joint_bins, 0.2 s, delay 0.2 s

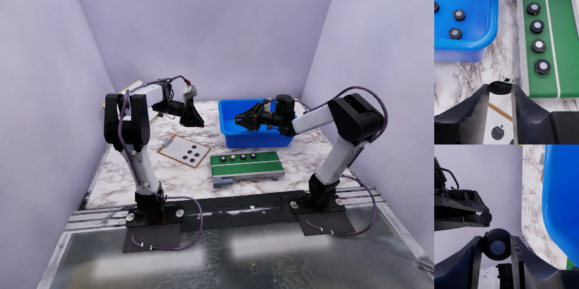R joints 21 87 37 40 -37 78, 323 -43 189, 52 84 -14, 1 -17 -99, 28. L joints -8 91 73 -53 72 68, 298 121 203, -2 -95 -31, -100 0 5, 22. Camera -386 112 710, 73 -6 -68, -8 -100 0

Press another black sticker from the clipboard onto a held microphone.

136 129 126 136 137 135 42 120 126 116 181 121 94 34
